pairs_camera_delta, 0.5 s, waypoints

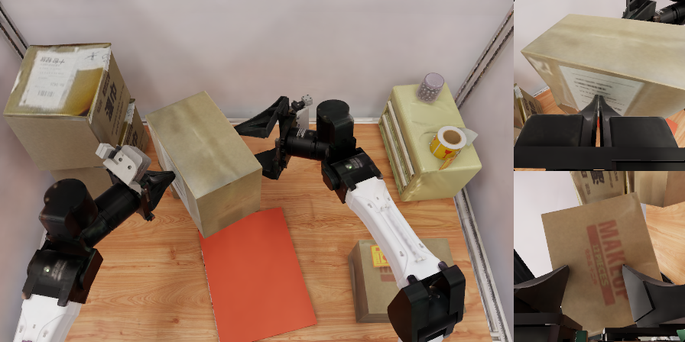R -28 -51 795, -92 -19 33, 12 68 73, 85. L -161 8 735, 62 -61 50, 78 56 -29, 0. Camera 1027, -1 -49 -87

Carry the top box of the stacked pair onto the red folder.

R: position x=+15 y=+76 z=-55 rotation rx=+2.3 ry=-8.7 rz=-13.6 grip=+1 | L: position x=+33 y=+55 z=-34 rotation rx=+0.1 ry=-0.2 rz=+1.7
